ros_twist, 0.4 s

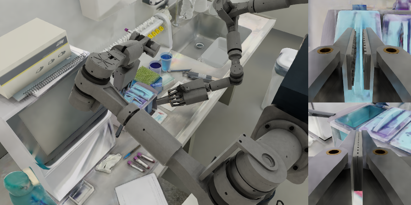R 434 19 150, 72 62 -31, 65 -76 0, 0. L 569 108 183, 29 0 -96, 1 -100 0, 6. Camera 15 649 961, 39 -55 -73, -82 -58 0

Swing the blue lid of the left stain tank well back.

right_twist: {linear: {x: 0.000, y: -0.001, z: -0.001}, angular: {x: 0.00, y: 0.00, z: 0.00}}
right_gripper: {position: 0.000}
left_twist: {linear: {x: 0.007, y: 0.000, z: 0.005}, angular: {x: 0.00, y: 0.07, z: 0.00}}
left_gripper: {position: 0.002}
